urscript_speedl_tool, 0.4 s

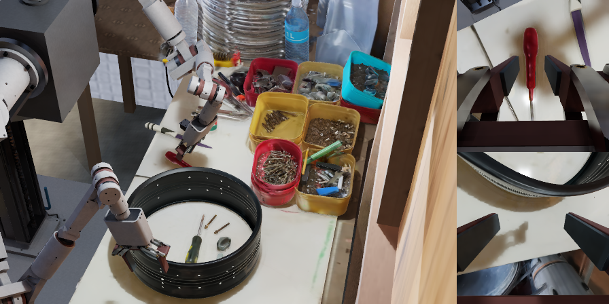R -186 1415 1100, 26 97 -6, 93 -26 -24, 78. L -129 1500 1597, -33 90 27, 63 0 78, 34. Camera 1559, 0 68 73, 100 0 0

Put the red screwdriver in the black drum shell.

speedl(in_tool([0.000, 0.000, 0.000, 0.00, 0.00, 0.00]), a=5) # right
rq_move(2) # right
speedl(in_tool([-0.037, -0.008, 0.068, 0.00, 0.01, 0.00]), a=5) # left
rq_move(146) # left
